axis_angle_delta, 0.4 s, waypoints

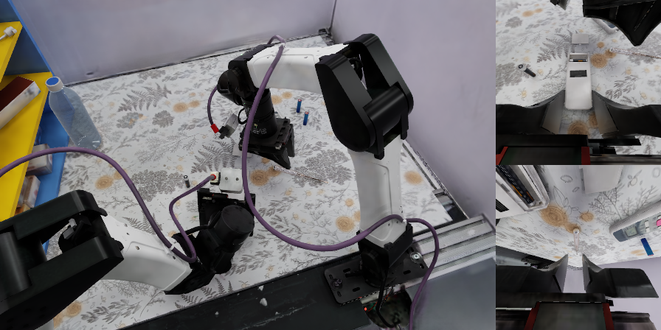R 286 -220 55, -14 -17 -98, 79 -61 0, 31. L 227 -72 22, 85 -38 -37, -41 -91 0, 55. Camera -137 3 702, 55 -17 -82, -31 -95 0

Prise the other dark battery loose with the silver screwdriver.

right position: 0.1 0.0 -0.1; rotation: -0.56 0.77 0.30 0.4; gripper: 3.0
left position: 0.0 0.0 0.0; rotation: -0.31 -0.58 0.75 0.1; gripper: 4.0
